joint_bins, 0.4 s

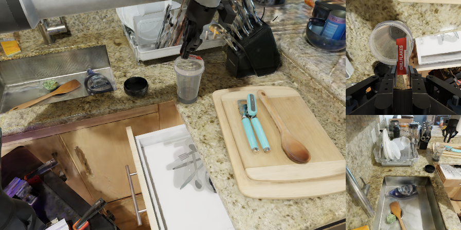R joints -207 -64 66 -78 -81 18, 623 -127 393, -14 25 -96, -73 -68 -7, 20. Camera 78 -483 782, 56 41 -72, 59 -80 0

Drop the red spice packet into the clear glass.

132 134 118 135 130 150 0
